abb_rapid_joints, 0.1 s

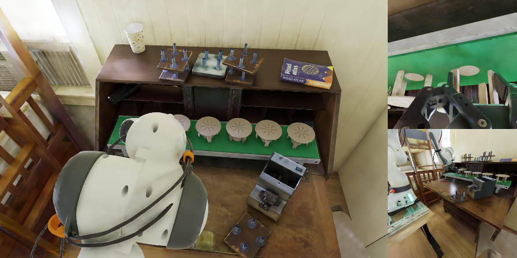R joints -57 22 44 -126 -97 158 100, 632 -131 128, 54 -33 -77, 49 87 -2, 63. Camera -18 -202 947, 64 -1 -77, -6 -100 -4
MoveAbsJ [-56.5,21.5,44.1,-125.8,-97.3,158.4,99.7], vmax, fine, tool0;
g_MoveTo 63.0;

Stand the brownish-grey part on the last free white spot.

MoveAbsJ [-55.1,25.7,43.2,-122.9,-101.7,156.9,104.0], vmax, fine, tool0;
g_MoveTo 48.4;
